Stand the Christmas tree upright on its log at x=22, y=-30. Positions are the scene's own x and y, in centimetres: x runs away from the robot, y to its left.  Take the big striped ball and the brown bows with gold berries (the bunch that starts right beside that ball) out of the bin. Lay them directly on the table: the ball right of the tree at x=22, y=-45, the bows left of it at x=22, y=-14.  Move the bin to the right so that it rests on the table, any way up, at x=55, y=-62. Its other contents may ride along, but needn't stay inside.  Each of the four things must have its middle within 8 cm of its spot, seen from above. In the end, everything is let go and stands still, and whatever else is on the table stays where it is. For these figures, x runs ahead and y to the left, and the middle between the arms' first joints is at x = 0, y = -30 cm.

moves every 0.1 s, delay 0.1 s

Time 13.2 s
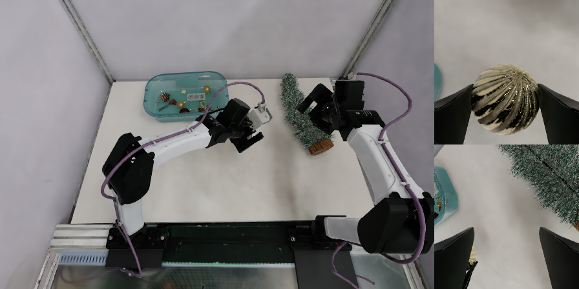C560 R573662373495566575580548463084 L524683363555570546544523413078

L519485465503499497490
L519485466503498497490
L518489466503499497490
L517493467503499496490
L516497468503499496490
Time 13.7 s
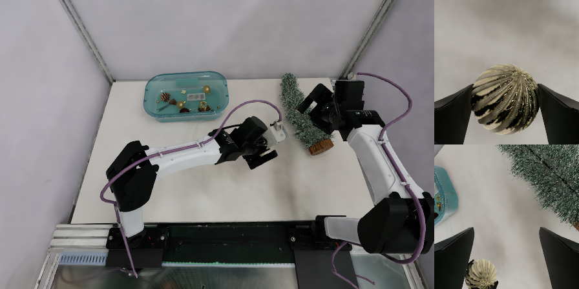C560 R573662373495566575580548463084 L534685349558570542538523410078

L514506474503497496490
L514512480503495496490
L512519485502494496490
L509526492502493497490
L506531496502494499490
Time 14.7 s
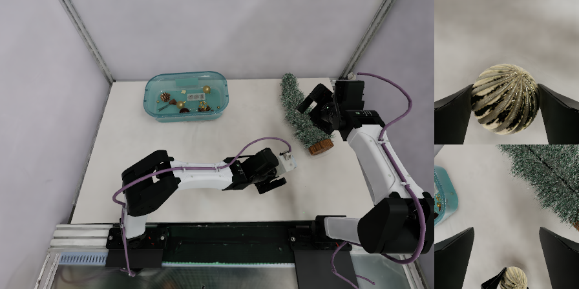C560 R573662373495566575580548463084 L541700336560568543537523410078

L498510504502495499490
L497513503501495500490
L496513503501496501490
L497512503501496500490
L497512503501496500490
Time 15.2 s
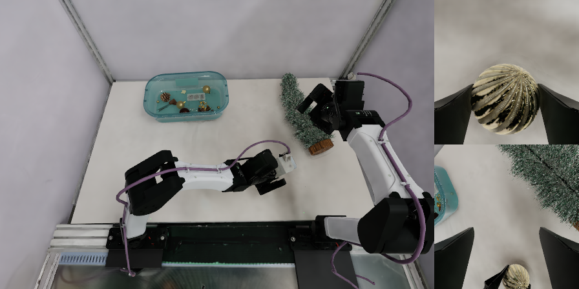C560 R573662373495566575580548463084 L542703336561567543538523411078

L497509502501496500490
L497506503501496500490
L496504502501496500490
L495504502501496501490
L495505502500496501490
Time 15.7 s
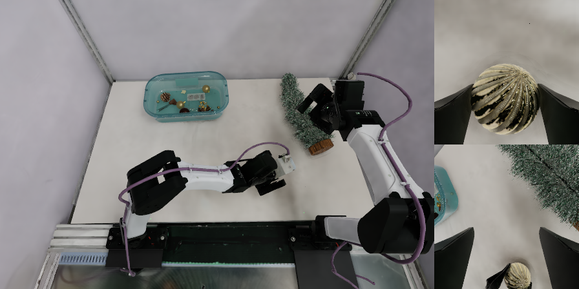C560 R573662373495566575580548463084 L542705337561566543538523411078

L495504502500496501490
L495504502500496501490
L496504501500497502490
L496504500
L497504500
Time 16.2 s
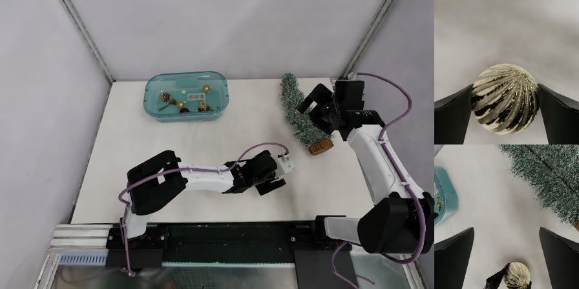C560 R573662373495566575580548463084 L542705337560566546541524412078

L497504500
L497503500
L497503500
L498503499
L498503499
L498503499
L498503499
L498503499
L498503499
L498503499
L498503499
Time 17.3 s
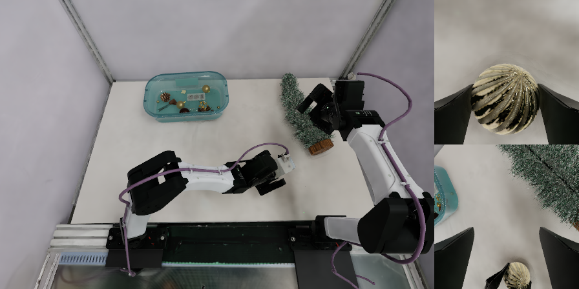C560 R573662373495566575580548463084 L541705337559566546542524412078

L498503499
L498503499
L498503499500501501514
L498502499500501501507
L498502499500501501507
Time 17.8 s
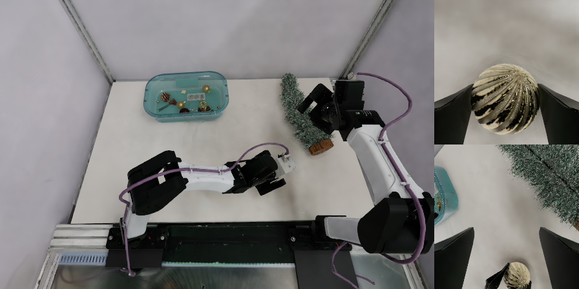C560 R573662373495566575580548463084 L540706337558568546541524412083

L502497500
L508487502503501494500
L508487502503501494500
L508487503502500494500
L507487503502500495500
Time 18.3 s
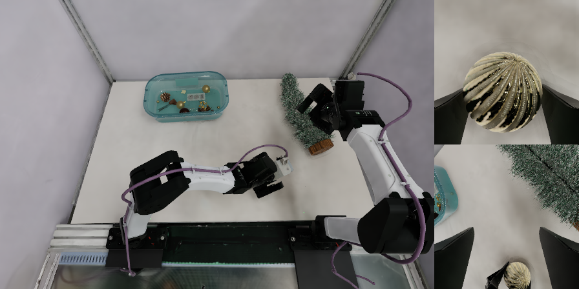C560 R573662373495566575580548463084 L539709336556570545540524412084

L500473497502500495500
L493458492501500496500
L483442493500498496500
L477431495499496496500
L474445511496491496500
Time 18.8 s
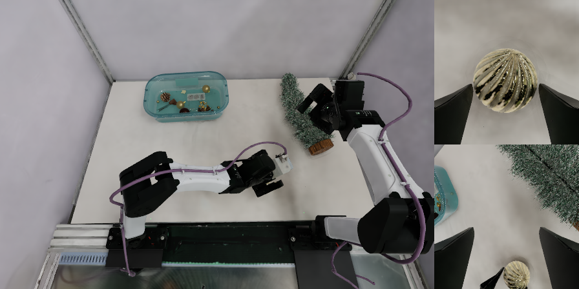C560 R573662373495566575580548463084 L537696335559566546541524412084

L473466524492486498500
L476484532490484499500
L477490538488483498500
L481487538488483496500
L484486535488484495500
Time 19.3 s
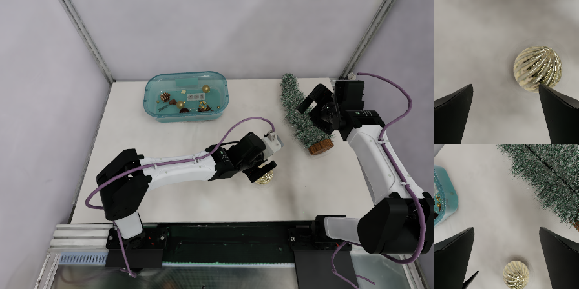C560 R573662373495566575580548463084 L527686346553567551556517419084

L483486537488484495500
L481491537488484495500
L479496537487484496500
L476499537486483496500
L476500537485482495500
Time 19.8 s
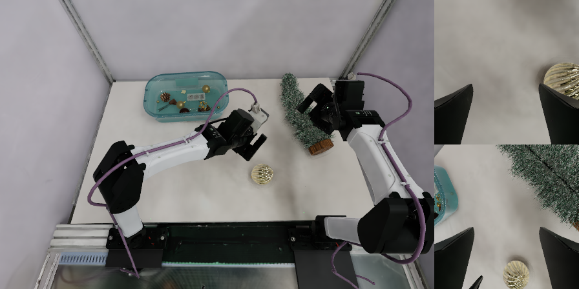C560 R573662373495566575580548463084 L519681361547569555572506431084

L480500529487485495500
L479500528487484495500
L478501528487484495500
L480501527488485495500
L476501531488484495500
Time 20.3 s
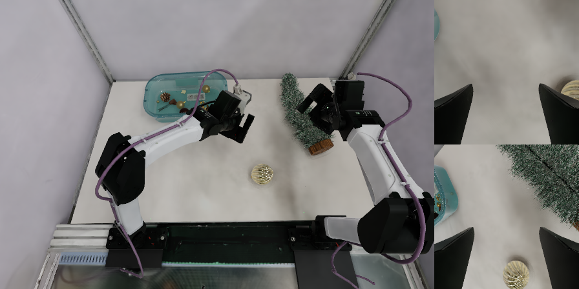C560 R573662373495566575580548463084 L509679375539573556585494448084

L474502532487483495500
L475501530487484494500
L473502532487483494500
L472503531486483494500
L475503529487484494500
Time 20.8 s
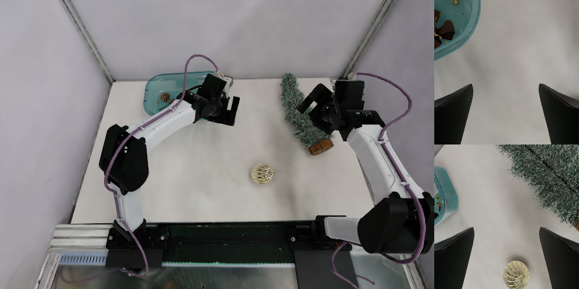C560 R573662373495566575580548463084 L499679387533576556593485465084

L474504530487484494500
L472505529486484494500
L474505527487484495500
L473507527487484495500
L474510523487485495500
